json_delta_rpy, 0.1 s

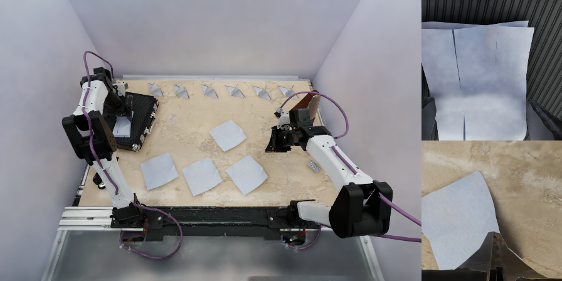R 262 -218 104, 38 37 -85, 12 -93 -35, 0. L 417 423 90, 21 2 -98, 4 -100 -1, 69. Camera -106 21 856, 48 0 -88, 0 -100 0

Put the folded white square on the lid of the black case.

{"left": {"grip": 0.73}}
